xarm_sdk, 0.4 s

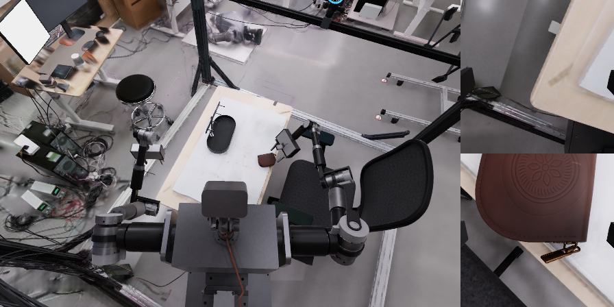R 598 -278 47, -20 48 -85, 92 39 0, 82. L 466 428 174, -2 2 -100, 1 -100 -2, 82. Camera -142 -20 1408, 48 2 -88, 2 -100 -1
right.set_servo_cartesian([597.8, -277.9, 47.1, -179.9, -31.6, 112.7])
right.set_gripper_position(848)
left.set_servo_cartesian([466.3, 428.0, 173.5, -178.9, 1.0, 0.3])
left.set_gripper_position(849)

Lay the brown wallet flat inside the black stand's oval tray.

right.set_servo_cartesian([596.6, -277.4, 25.2, -179.9, -31.6, 113.2])
right.set_gripper_position(850)
left.set_servo_cartesian([468.1, 430.0, 175.3, -178.9, 1.0, 0.4])
